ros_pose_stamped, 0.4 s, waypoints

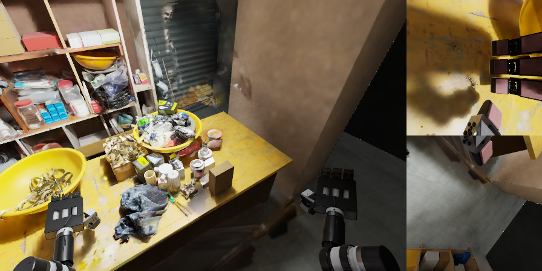R 517 -473 144, 76 18 -62, 19 -98 -6, 117, tips -37 85 167, 69 210 227, 67 239 202, 64 257 170. L 539 492 33, 71 -37 -60, -33 -93 18, 29, tips -21 -100 155, -33 -125 144, -39 -146 121, -38 -165 95. Base. Camera 112 -4 815, 78 -2 -62, -3 -100 0
right_pose: {position: {x: 0.5167, y: -0.4734, z: 0.1443}, orientation: {x: -0.897, y: -0.071, z: -0.430, w: 0.069}}
right_gripper: {position: 0.1170}
right_thumb: {thumb_x: -0.0366, thumb_y: 0.0846, thumb_z: 0.1674}
right_index: {index_x: 0.0688, index_y: 0.2104, index_z: 0.2269}
right_middle: {middle_x: 0.0667, middle_y: 0.2386, middle_z: 0.2025}
right_ring: {ring_x: 0.0643, ring_y: 0.2574, ring_z: 0.1699}
left_pose: {position: {x: 0.5387, y: 0.4922, z: 0.0335}, orientation: {x: 0.887, y: -0.115, z: 0.420, w: 0.154}}
left_gripper: {position: 0.0286}
left_thumb: {thumb_x: -0.0205, thumb_y: -0.0997, thumb_z: 0.1545}
left_index: {index_x: -0.0329, index_y: -0.1254, index_z: 0.1442}
left_middle: {middle_x: -0.0389, middle_y: -0.1461, middle_z: 0.1209}
left_ring: {ring_x: -0.0380, ring_y: -0.1649, ring_z: 0.0951}
base: {forward: 0.0000, left: 0.0000, turn_left: 0.000}

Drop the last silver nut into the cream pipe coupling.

right_pose: {position: {x: 0.5167, y: -0.4733, z: 0.1446}, orientation: {x: -0.897, y: -0.071, z: -0.430, w: 0.069}}
right_thumb: {thumb_x: -0.0373, thumb_y: 0.0847, thumb_z: 0.1667}
right_index: {index_x: 0.0679, index_y: 0.2102, index_z: 0.2268}
right_middle: {middle_x: 0.0666, middle_y: 0.2386, middle_z: 0.2024}
right_ring: {ring_x: 0.0636, ring_y: 0.2572, ring_z: 0.1699}
left_pose: {position: {x: 0.5191, y: 0.5054, z: 0.0273}, orientation: {x: 0.886, y: -0.116, z: 0.431, w: 0.129}}
left_gripper: {position: 0.0272}
left_thumb: {thumb_x: -0.0206, thumb_y: -0.0998, thumb_z: 0.1544}
left_index: {index_x: -0.0330, index_y: -0.1250, index_z: 0.1439}
left_ring: {ring_x: -0.0381, ring_y: -0.1647, ring_z: 0.0949}
